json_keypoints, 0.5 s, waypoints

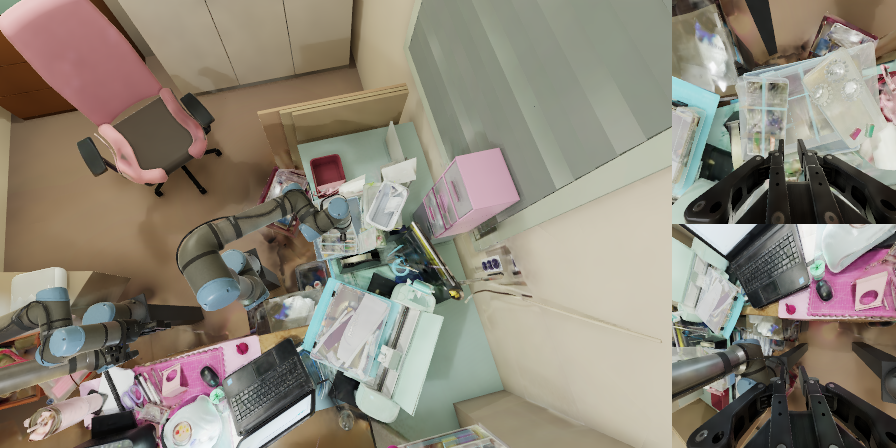R 165 23 347, 9 41 -91, -8 -90 -42, 22. L 51 771 179, 2 5 -100, -93 36 0, 23. Camera 366 594 1547, -25 11 -96, 39 92 1
{"right": {"points": [153.6, -26.6, 455.8, 166.6, 42.0, 356.0, 163.4, 3.5, 338.2]}, "left": {"points": [48.9, 764.6, 299.1, 31.2, 778.9, 179.4, 71.5, 763.6, 179.3]}}

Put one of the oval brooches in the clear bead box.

{"right": {"points": [153.6, -26.7, 455.7, 166.6, 41.8, 355.7, 163.3, 3.6, 338.1]}, "left": {"points": [-75.9, 729.1, 298.0, -106.2, 734.0, 178.1, -46.1, 724.5, 177.9]}}
